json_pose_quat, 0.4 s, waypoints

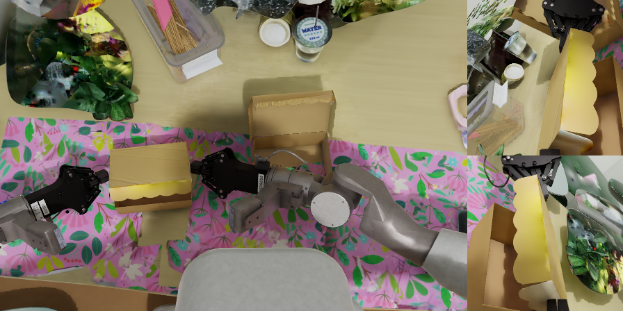R 374 60 115, 37 89 -26, 71 -10 69, 1. L 371 221 123, 43 -87 -23, -70 -16 -69, 1. Camera -7 28 1221, 34 -3 -94, -9 -100 0
{"right": {"position": [0.374, 0.060, 0.115], "rotation": [0.113, -0.438, -0.661, -0.598], "gripper": 0.001}, "left": {"position": [0.371, 0.221, 0.123], "rotation": [0.099, 0.455, -0.640, 0.612], "gripper": 0.001}}

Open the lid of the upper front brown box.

{"right": {"position": [0.391, 0.064, 0.144], "rotation": [0.260, -0.572, -0.543, -0.558], "gripper": 0.002}, "left": {"position": [0.391, 0.220, 0.146], "rotation": [0.255, 0.579, -0.536, 0.559], "gripper": 0.002}}
